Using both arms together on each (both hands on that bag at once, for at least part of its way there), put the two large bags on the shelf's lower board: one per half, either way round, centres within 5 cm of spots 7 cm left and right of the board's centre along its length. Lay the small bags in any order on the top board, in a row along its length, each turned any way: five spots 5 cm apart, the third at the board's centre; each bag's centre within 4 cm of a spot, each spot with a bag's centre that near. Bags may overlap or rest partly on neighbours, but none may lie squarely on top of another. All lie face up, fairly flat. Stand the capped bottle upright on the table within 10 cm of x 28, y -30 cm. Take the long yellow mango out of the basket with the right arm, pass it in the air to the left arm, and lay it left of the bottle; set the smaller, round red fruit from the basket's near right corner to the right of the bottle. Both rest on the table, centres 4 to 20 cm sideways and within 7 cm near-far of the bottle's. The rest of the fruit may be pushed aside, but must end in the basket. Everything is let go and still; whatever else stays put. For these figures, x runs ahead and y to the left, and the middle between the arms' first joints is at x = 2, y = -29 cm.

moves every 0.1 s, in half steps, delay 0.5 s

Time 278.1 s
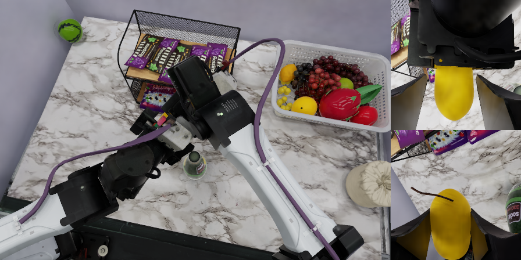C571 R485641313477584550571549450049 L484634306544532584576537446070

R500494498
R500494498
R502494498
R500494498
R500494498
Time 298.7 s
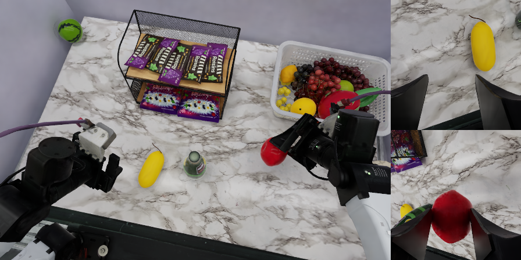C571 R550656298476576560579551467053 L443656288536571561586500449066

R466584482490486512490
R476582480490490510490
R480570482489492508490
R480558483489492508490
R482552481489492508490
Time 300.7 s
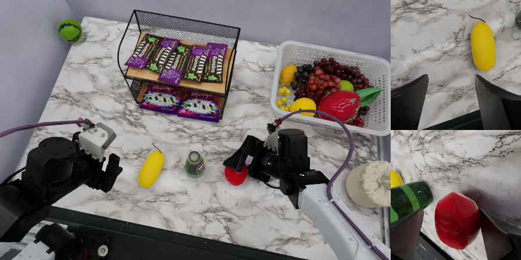C571 R526682290448573544576563486077 L443656288536571561586500449066

hold
R511488484496498499500
R518476468491496498500
R526458458489496498500
R531440459494496499500
R538420464496498501500
R541406469
R542384484504498499500
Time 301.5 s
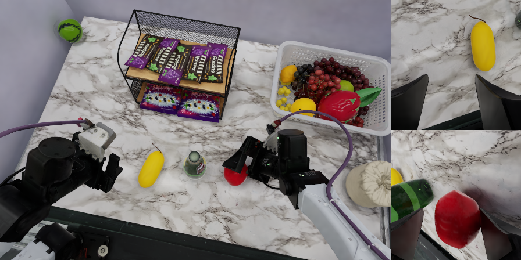C571 R525682288447574542576563485077 L443656288536571561586500449066

R544368493510498500500
R541376502514500499500
R537392503514500499500
R526432499510500498500
R516458499
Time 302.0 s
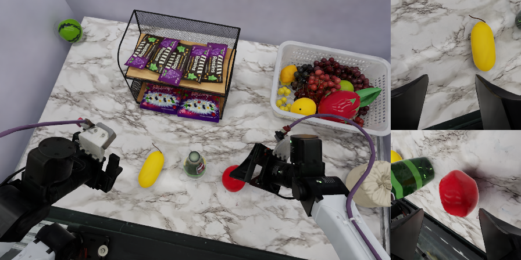C571 R530673280446576536576563482077 L443656288536571561586500449066

R512474500
R511476502505500497500
R511474506508500498500
R512472510510500498500
R510474510510500498500
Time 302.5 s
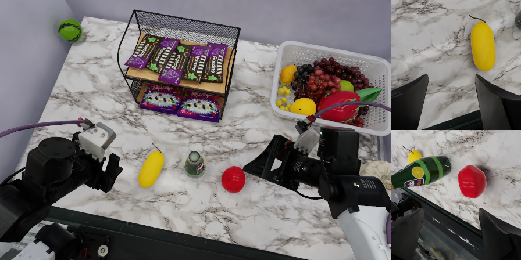C571 R535656281446573541575564485077 L443656288536571561586500449066

R506480509508500498500
R503490504
hold
hold
hold
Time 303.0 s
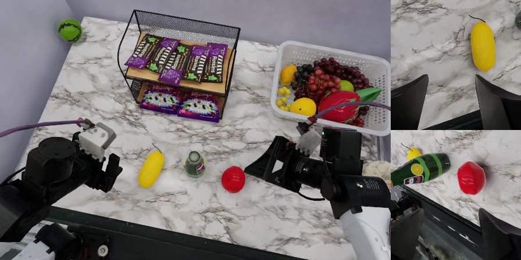C571 R536655280446574541576564485077 L443656288536571561586500449066

hold
hold
hold
hold
hold
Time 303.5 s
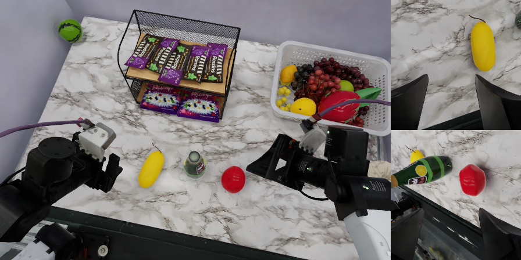C571 R536652281447573543576563487077 L443656288536571561586500449066

hold
hold
hold
hold
hold
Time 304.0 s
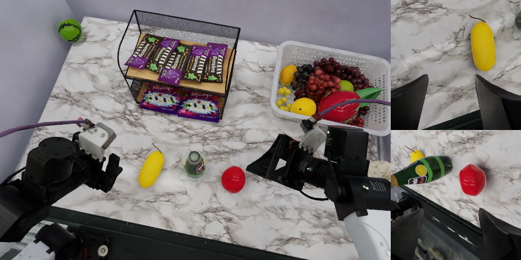C571 R536652281447573543576564487077 L443656288536571561586500449066

hold
hold
hold
hold
hold
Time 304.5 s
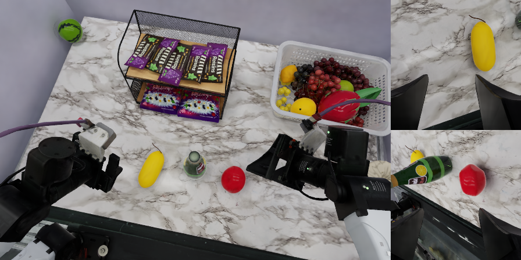C571 R537652281447573543576564487077 L443656288536571561586500449066

done
